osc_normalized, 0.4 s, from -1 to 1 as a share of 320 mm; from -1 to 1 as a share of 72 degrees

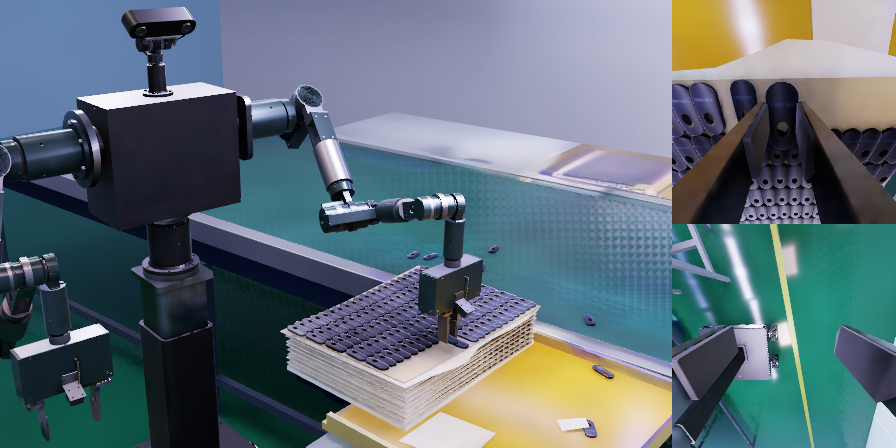R 481 -424 140, 2 0 -100, -1 -100 0, 80. L 668 307 141, 0 -1 -100, 8 -100 1, 20. Base. Camera 1659 -800 919, -73 59 -34, 63 78 0

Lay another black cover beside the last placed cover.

[0.000, 0.000, 0.000, 0.000, 0.000, 0.000, -1.00, 0.004, 0.008, -0.036, 0.007, -0.001, 0.005, 1.00, 0.000, 0.000, 0.000]
